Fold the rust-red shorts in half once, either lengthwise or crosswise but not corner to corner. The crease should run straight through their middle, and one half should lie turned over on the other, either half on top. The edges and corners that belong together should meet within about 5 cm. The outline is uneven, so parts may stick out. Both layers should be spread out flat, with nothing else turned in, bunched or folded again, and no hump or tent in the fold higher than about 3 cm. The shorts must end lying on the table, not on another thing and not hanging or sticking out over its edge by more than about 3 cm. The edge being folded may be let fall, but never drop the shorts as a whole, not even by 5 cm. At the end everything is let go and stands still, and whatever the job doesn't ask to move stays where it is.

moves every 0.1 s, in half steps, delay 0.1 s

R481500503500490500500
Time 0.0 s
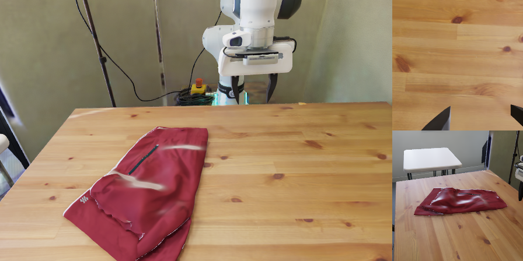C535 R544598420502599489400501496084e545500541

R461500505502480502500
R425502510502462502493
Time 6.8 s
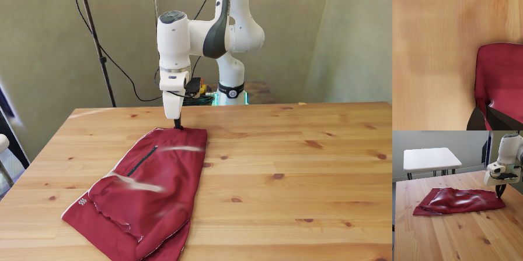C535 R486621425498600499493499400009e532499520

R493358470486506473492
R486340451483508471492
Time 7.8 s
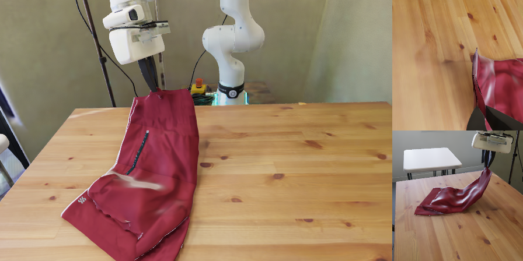C535 R474578404521594475472481406009e530499518

R447442333483528491492
R445456332485530493492
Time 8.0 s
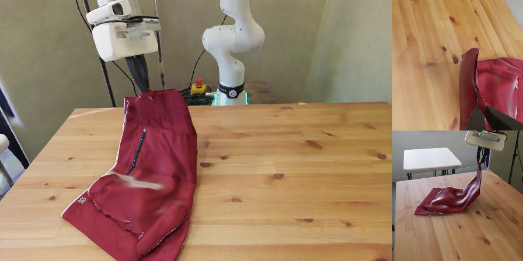C535 R470574394521593469465477409009e529501509

R444466330485532495492
R440482327486534500492
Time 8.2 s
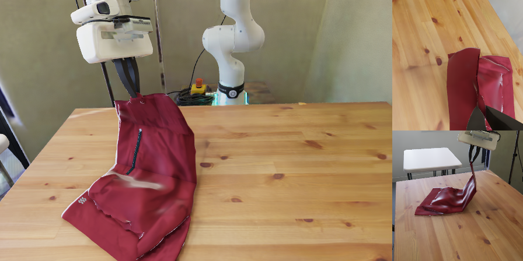C535 R466573384520591464458475413009e528503501

R440496327485534504492
R444516328488534508492
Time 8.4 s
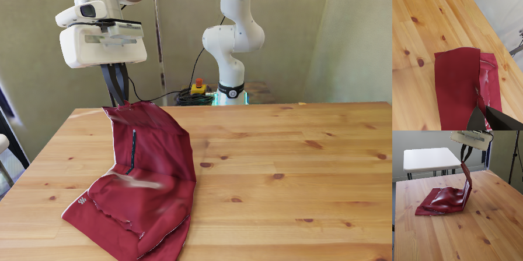C535 R461573374516590460451472417009e527507492

R448530331490532510492
R453546338492530511492
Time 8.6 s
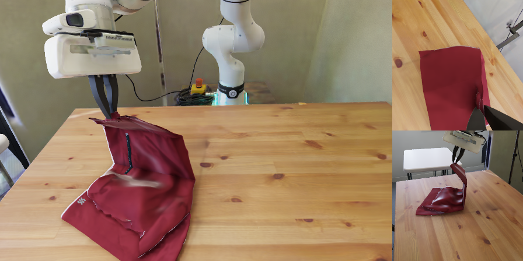C535 R456576364509590458445469423009e527511484

R454556342494528513492
R458570353495526515492
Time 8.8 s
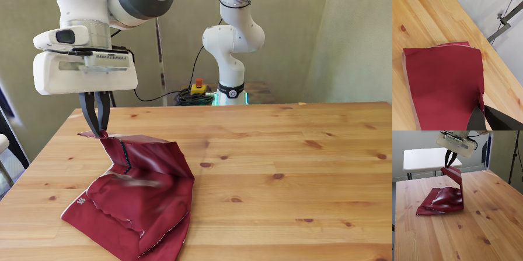C535 R452581354502590457440467427009e525517476

R463582360497524518492
R472588378499520518492
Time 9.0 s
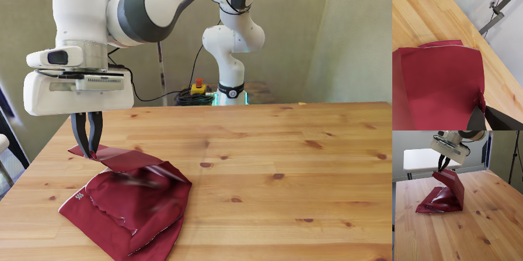C535 R448588346495590457436464432009e524524468

R480588391501516518492
R489574411501512518492
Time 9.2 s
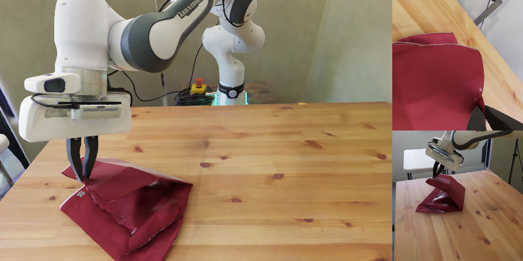C535 R445597339489590458434462435009e523532462

R493560424501508518492
R499538437501506516492
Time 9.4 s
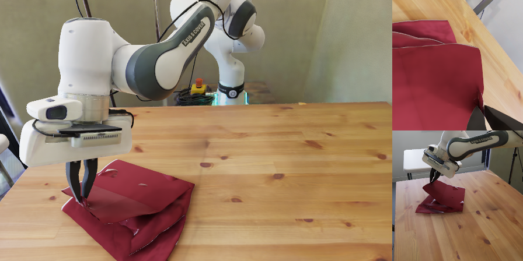C535 R443606335484590460434460437009e522539457

R503526448500504514492
R505510456500502512492
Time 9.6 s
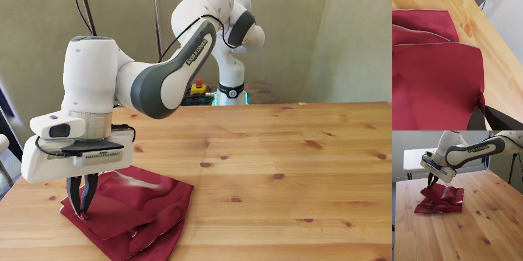C535 R442611332481590461434459437009e522544455

R509500461498502510492
R510490467499500508492
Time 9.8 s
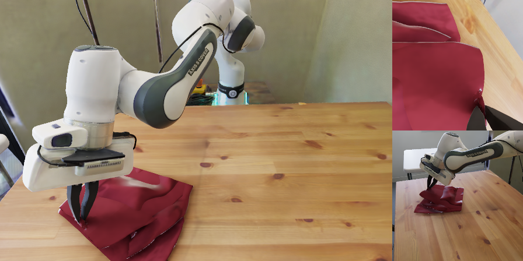C535 R441614331478590462434458438009e522547453

R511486469497500506492
R513486470
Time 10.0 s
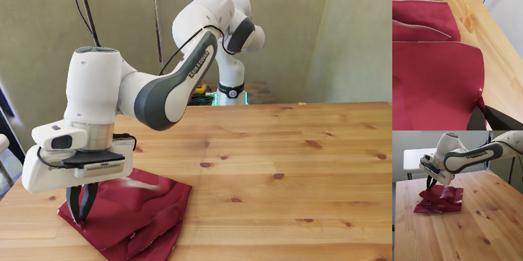C535 R441614330478590462434458438009e521547453

R513486472
R513486472
R513486472
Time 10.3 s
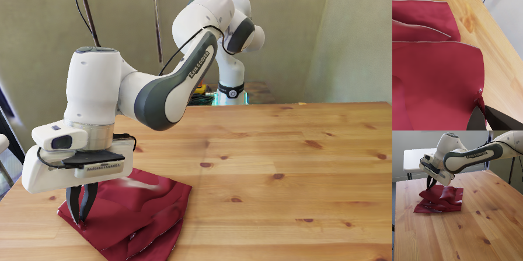C535 R441614330478590462435457438009e521548453

R515488474
R514490480
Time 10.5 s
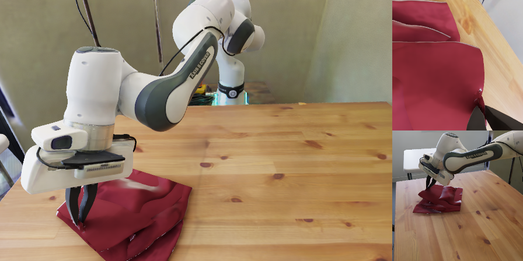C535 R441613329477589462435457438009e521548453

R510492488
R507494495
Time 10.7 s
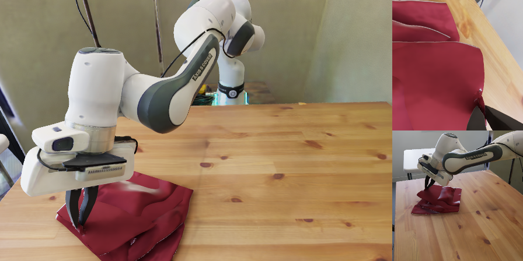C535 R442613327476589461435455438009e522550452

R502496502
R499496506
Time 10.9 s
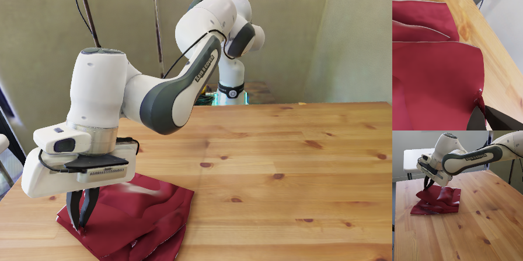C535 R443613326475589461436455438009e522550452

R499498506
R499498506
R501498506
R501498506
R501500506
R501500504
R501500504
R501500504
R501500504
R501500504
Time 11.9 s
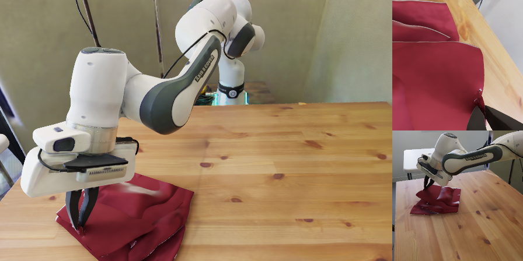C535 R442612326475589461435455438009e522550452

R501500504
R503498505
R504498503
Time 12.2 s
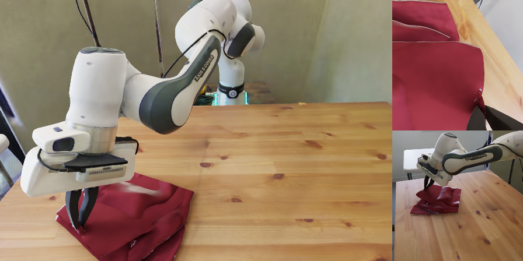C535 R442612326475589461435455438009e522550452

hold
R504502503500500500522
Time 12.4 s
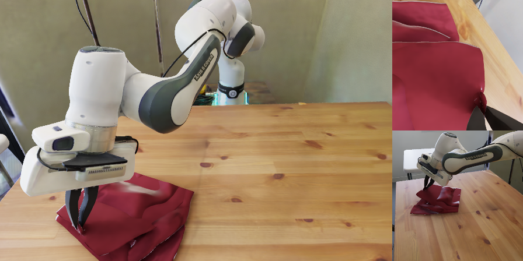C535 R442612327475589461435455438009e522550452

R504502501500500500522
R504502501500500500514
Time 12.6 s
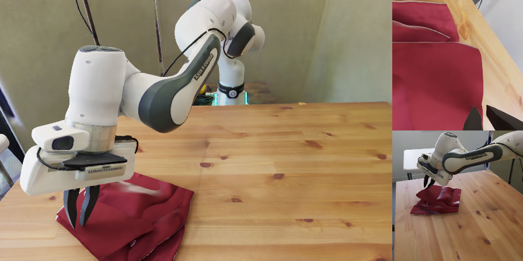C535 R442612327476589461435455439022e522550452

R504502499
hold
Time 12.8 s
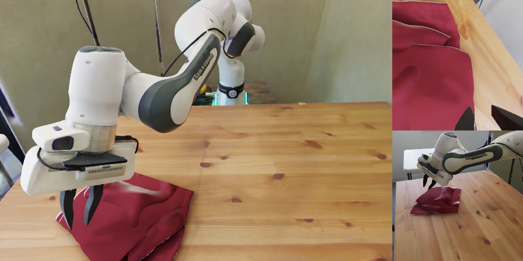C535 R442612327476589461435456438029e522549452

hold
R507480507500500502506
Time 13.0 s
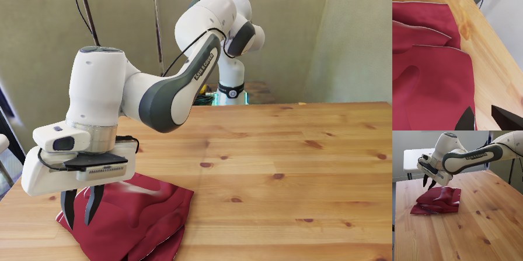C535 R443612327476589461435456438029e522549452

R511462518500500502506
R522432540500500502511
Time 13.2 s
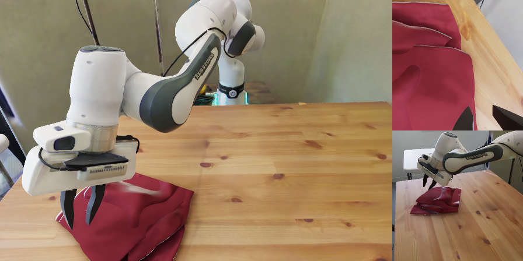C535 R443612327476589462435456438033e522548452

R530408560500500502509
R540394586500500500513
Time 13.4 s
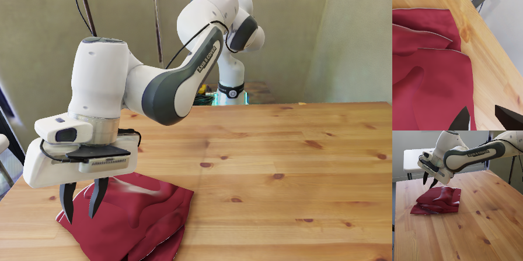C535 R444607329476589462435456438041e524544454

R549388604498500500509
R549404608498500498509
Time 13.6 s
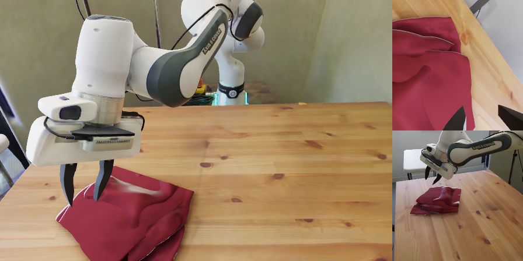C535 R447599334475589462435455438050e528536458

R547422603498498498506
R537448583498498500505
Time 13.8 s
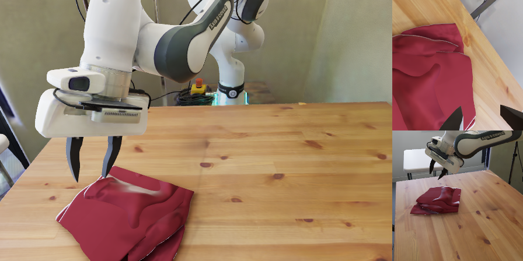C535 R451591341475589462435456438056e532526464

R524462563
R508478536
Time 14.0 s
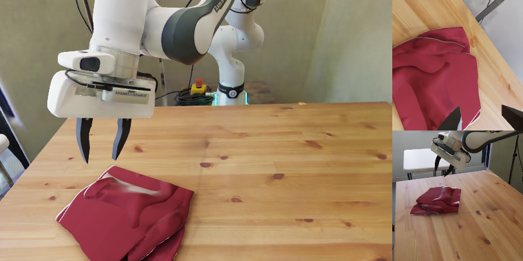C535 R455587348477590463435457437059e535519471

R495486515
R487490502495502505500
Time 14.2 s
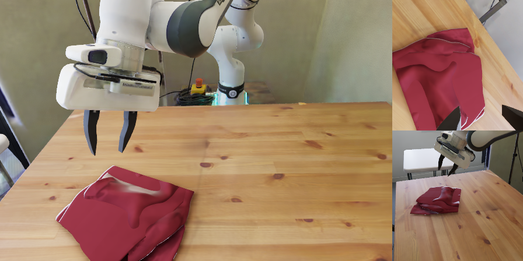C535 R457586352478590463435458437059e536516474

R483488495495502505500
R485488493497502506500
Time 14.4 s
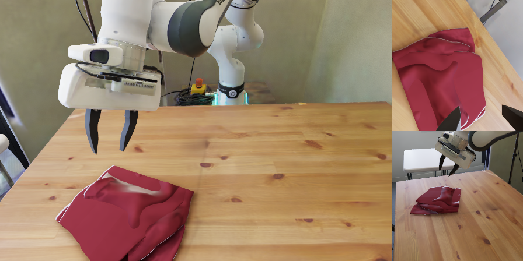C535 R456586352477590462435457437059e536516475

R489490492
R493492493
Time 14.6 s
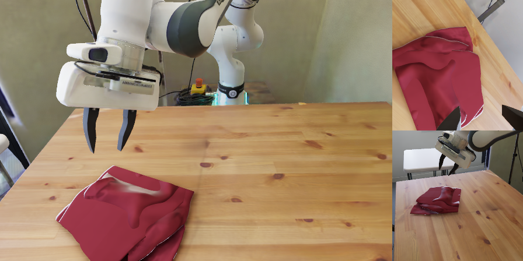C535 R455585352476589461435456438059e536515475

R495496493
R497498493
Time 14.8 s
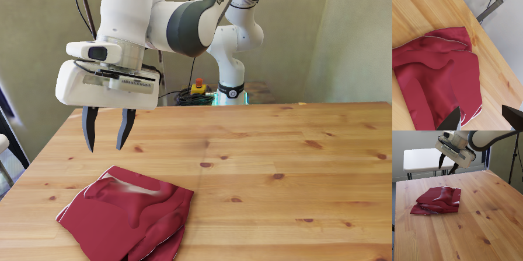C535 R455585352476589461435455438059e536515475

R497498493
R497500493
R497500495
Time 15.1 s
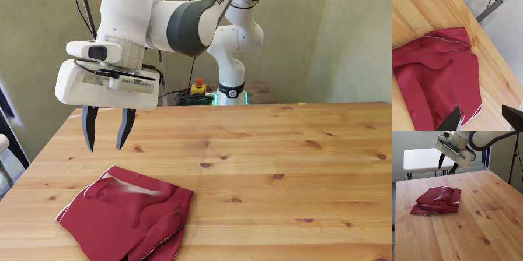C535 R455584352476589461436455438059e536515475

R497502495
R496504497
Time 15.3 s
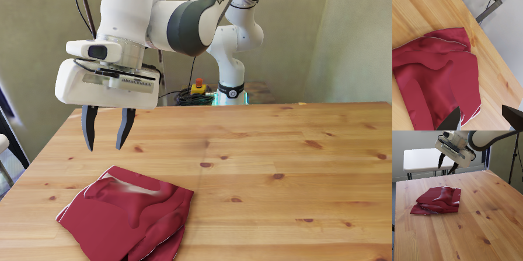C535 R455584352476589461436455438059e536516475

R496504497
hold
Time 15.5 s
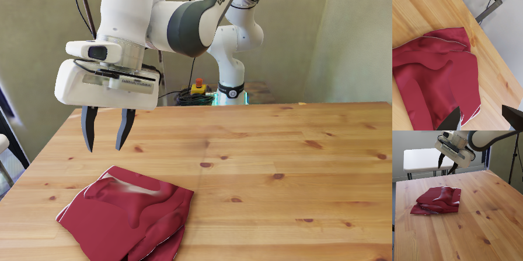C535 R455584351475589461436455438059e536516475

hold
hold
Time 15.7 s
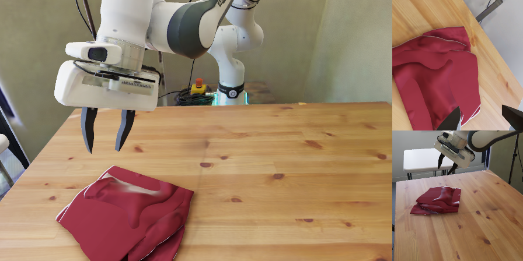C535 R455585351475589461436455438059e536516474

hold
hold
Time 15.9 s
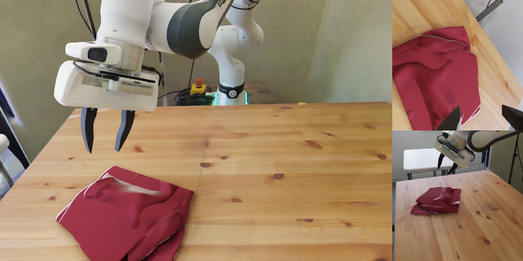C535 R455585351475589461436455438059e536516474

hold
hold
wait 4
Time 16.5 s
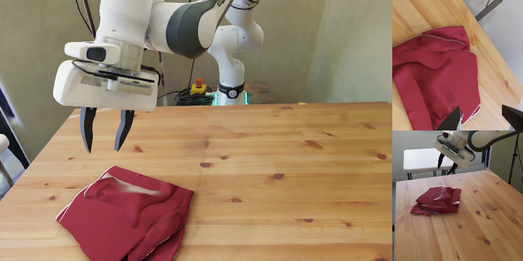C535 R454585351475589461436455438059e536516474

hold
hold
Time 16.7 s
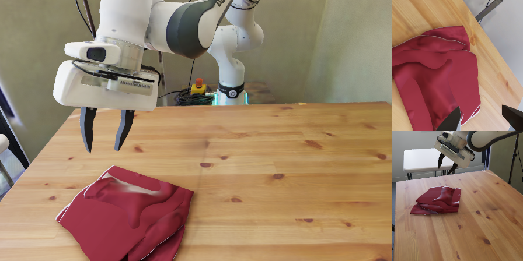C535 R455585351475589461436455438059e536516474

hold
hold
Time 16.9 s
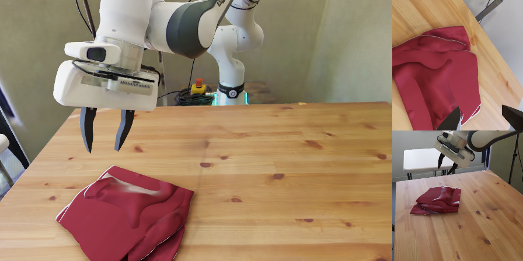C535 R455585351475589461436455438059e536516474

hold
hold
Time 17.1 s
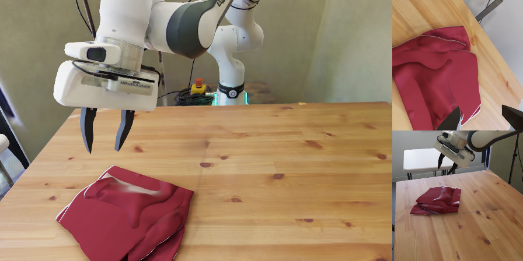C535 R455585351475589461436455438059e536516474

hold
hold
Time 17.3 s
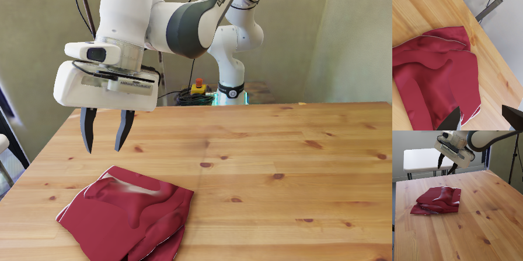C535 R455585351475589461436455438059e536516474

hold
hold
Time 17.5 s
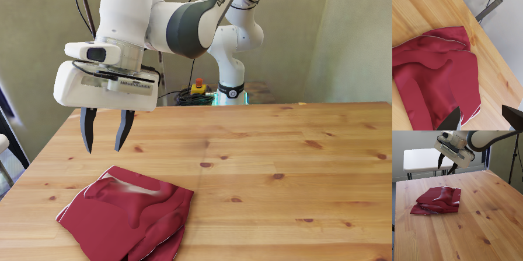C535 R455585351475589461436455438059e536516474

done
